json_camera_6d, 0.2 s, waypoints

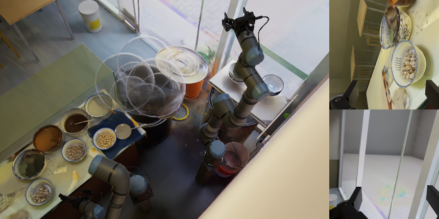R 343 -486 1288, -17 -86 49, 97 -24 -8, 87. L -641 555 1672, -85 -17 49, 39 41 82, 88. Camera 1993, 0 -47 -88
{"right": {"position": [0.343, -0.486, 1.288], "rotation": [-0.184, -0.459, -0.869, 0.967, -0.242, -0.078], "gripper": 0.087}, "left": {"position": [-0.641, 0.555, 1.672], "rotation": [0.346, -0.894, 0.286, 0.391, 0.415, 0.822], "gripper": 0.088}}

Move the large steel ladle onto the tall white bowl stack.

{"right": {"position": [0.366, -0.502, 1.322], "rotation": [-0.357, -0.439, -0.825, 0.918, -0.330, -0.221], "gripper": 0.087}, "left": {"position": [-0.641, 0.555, 1.672], "rotation": [0.346, -0.893, 0.287, 0.390, 0.415, 0.822], "gripper": 0.087}}
